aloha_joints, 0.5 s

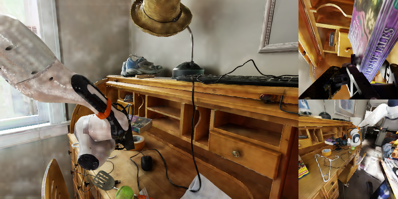R joints -59 52 40 -109 106 126 95, 723 -93 177, 86 52 2, 9 -11 -99, 34. Camera 222 -675 459, 77 61 -19, 62 -78 2
[-1.026, 0.903, 0.692, -1.907, 1.845, 2.197, 1.663, 0.41]

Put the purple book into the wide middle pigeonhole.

[-0.978, 1.018, 0.561, -1.542, 1.472, 2.060, 2.065, 0.00]
